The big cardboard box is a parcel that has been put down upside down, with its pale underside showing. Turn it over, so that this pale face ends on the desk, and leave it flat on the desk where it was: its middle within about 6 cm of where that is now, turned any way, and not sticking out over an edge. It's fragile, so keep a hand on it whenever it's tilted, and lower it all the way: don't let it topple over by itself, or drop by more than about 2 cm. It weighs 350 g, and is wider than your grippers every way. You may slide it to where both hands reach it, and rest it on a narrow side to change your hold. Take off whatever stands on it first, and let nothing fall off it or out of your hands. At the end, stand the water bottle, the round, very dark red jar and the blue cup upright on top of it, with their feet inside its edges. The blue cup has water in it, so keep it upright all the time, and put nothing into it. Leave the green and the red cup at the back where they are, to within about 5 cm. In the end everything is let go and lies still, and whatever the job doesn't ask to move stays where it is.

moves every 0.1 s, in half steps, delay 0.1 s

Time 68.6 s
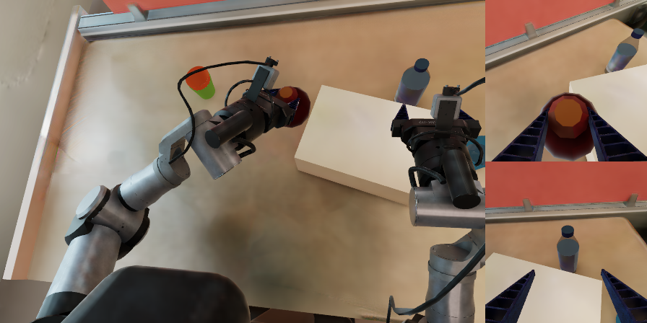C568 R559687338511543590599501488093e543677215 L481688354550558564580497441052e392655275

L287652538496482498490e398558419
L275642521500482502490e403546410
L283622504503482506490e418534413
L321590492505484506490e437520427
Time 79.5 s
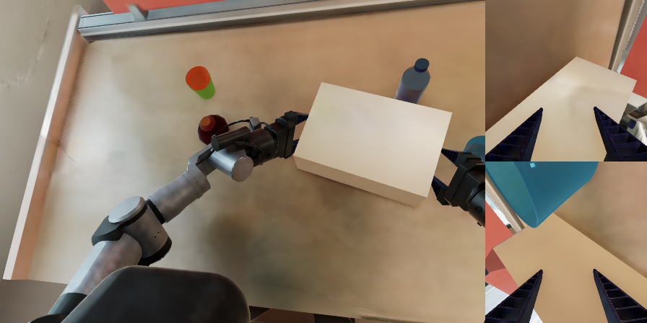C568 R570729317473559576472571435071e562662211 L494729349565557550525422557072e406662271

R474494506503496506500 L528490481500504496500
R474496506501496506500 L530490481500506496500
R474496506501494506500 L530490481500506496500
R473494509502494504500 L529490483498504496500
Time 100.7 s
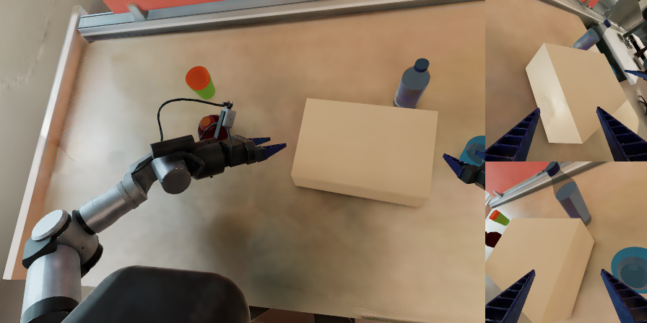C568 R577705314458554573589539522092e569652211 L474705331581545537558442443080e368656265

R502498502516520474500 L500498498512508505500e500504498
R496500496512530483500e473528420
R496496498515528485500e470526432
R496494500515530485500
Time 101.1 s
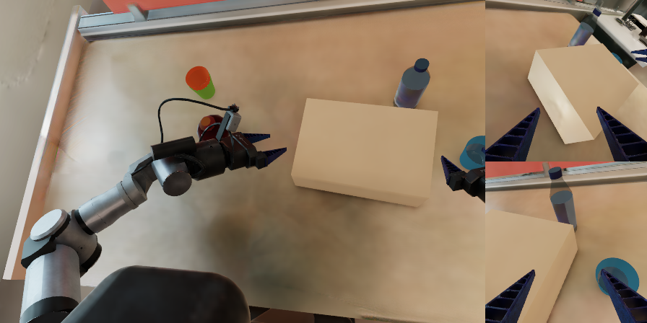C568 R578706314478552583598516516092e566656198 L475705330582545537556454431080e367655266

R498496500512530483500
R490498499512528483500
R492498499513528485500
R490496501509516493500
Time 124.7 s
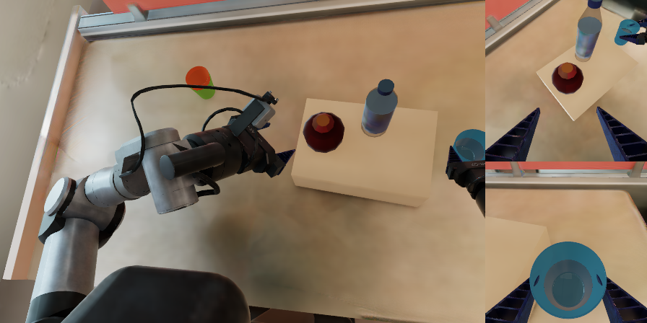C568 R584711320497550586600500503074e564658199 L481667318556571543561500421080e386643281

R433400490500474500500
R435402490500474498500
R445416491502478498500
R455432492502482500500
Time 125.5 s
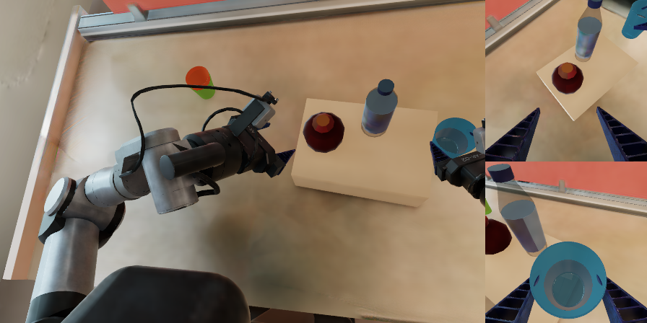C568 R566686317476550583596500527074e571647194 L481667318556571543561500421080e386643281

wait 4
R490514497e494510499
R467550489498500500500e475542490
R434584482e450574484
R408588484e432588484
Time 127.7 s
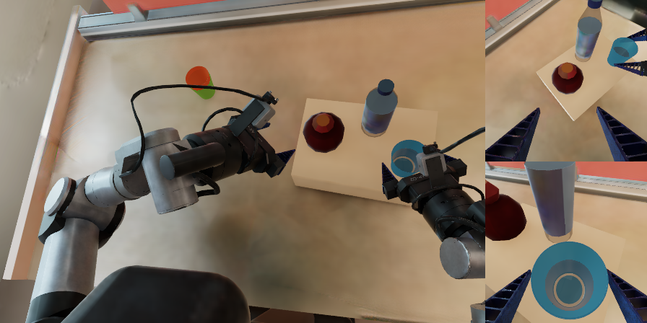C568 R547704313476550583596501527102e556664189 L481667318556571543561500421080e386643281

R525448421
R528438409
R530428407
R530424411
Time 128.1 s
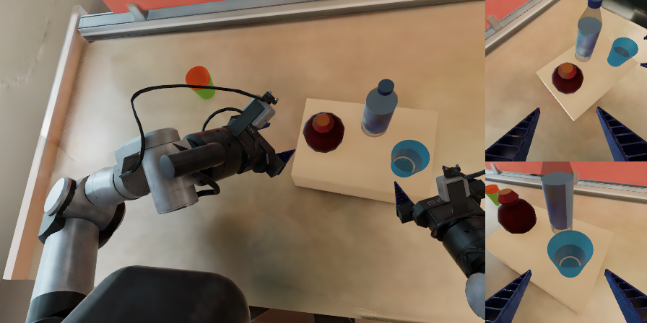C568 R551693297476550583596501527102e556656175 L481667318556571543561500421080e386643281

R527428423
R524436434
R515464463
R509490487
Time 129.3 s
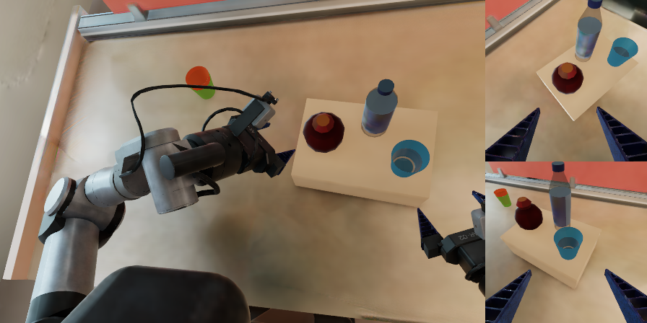C568 R556679282477550583596500527102e552646162 L481667318556571543561500421080e386643281

hold
hold
hold
hold
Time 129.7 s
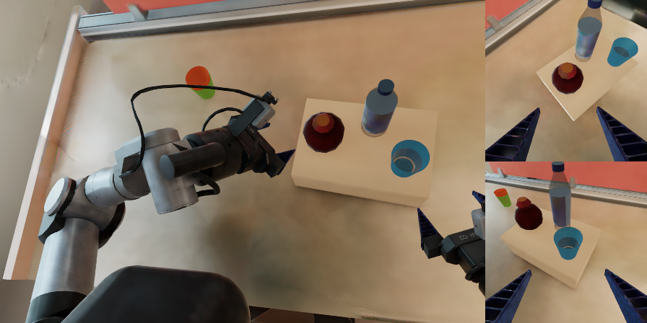C568 R556679282477550583596500527102e552646162 L481667318556571543561500421080e386643281

hold
hold
hold
hold
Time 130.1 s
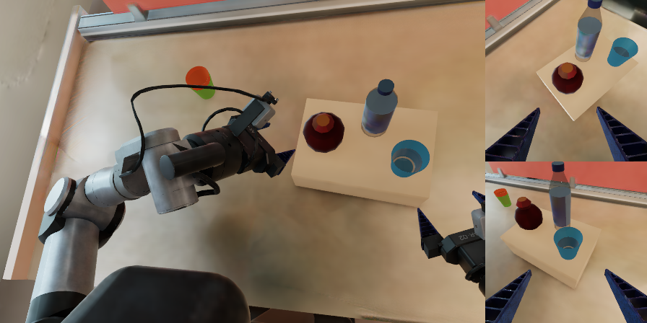C568 R556679282477550583596500527102e552646162 L481667318556571543561500421080e386643281

done
